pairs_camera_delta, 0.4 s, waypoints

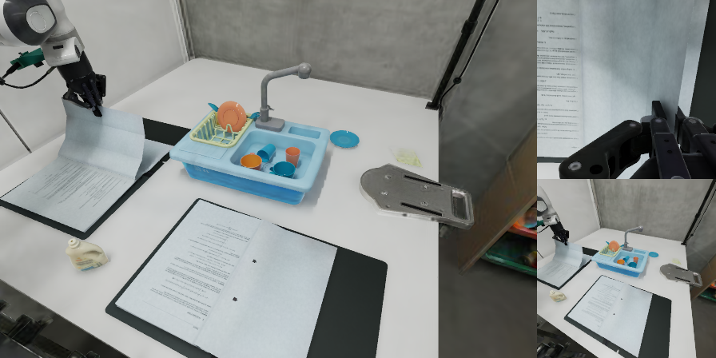R -490 -196 806, 2 68 73, 32 -70 64, 11. Camera 559, 0 -73 -69

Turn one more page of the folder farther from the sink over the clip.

position x=+3 y=-15 z=-16 rotation rx=+0.0 ry=+0.0 rz=+0.1 grip=+16
